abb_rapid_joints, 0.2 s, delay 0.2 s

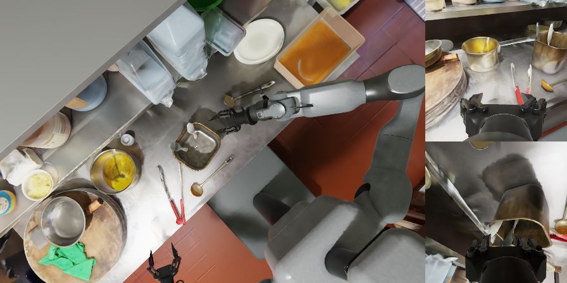R joints 36 32 -90 109 -119 13 8, 517 -34 207, 43 66 -62, -90 31 -29, 49. L joints 97 -68 -89 -115 -6 29 72, 291 454 170, 75 -31 -58, -38 -93 0, 89. Camera 410 66 1319, 5 -5 -100, -67 -74 0
T_ROB_R: MoveAbsJ [36.1,32.1,-90.0,109.3,-119.0,13.3,8.0], vmax, fine, tool0;
T_ROB_R: g_MoveTo 49.3;
T_ROB_L: MoveAbsJ [97.1,-68.0,-89.3,-114.8,-6.2,28.7,72.3], vmax, fine, tool0;
T_ROB_L: g_MoveTo 89.4;

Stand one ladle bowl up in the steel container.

T_ROB_R: MoveAbsJ [43.6,37.7,-93.4,101.8,-123.4,24.3,23.1], vmax, fine, tool0;
T_ROB_R: g_MoveTo 49.8;
